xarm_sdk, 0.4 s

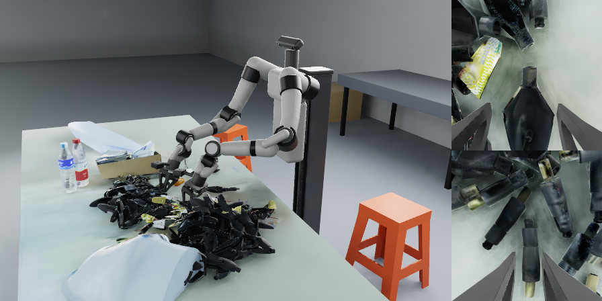R 580 -18 17, 46 25 -85, 49 -87 0, 24. L 513 161 29, 37 -15 -92, -66 -73 -15, 61. Camera 903 1706 830, -32 -88 -34, -94 34 0
right.set_servo_cartesian([580.0, -18.3, 17.4, 179.8, -31.8, 29.1])
right.set_gripper_position(229)
left.set_servo_cartesian([513.0, 161.0, 29.4, -170.8, -21.8, -45.5])
left.set_gripper_position(573)

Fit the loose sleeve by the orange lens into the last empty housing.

right.set_servo_cartesian([581.5, -18.5, 12.8, 179.7, -32.4, 29.3])
right.set_gripper_position(237)
left.set_servo_cartesian([511.7, 160.1, 21.5, -171.3, -21.7, -45.4])
left.set_gripper_position(586)
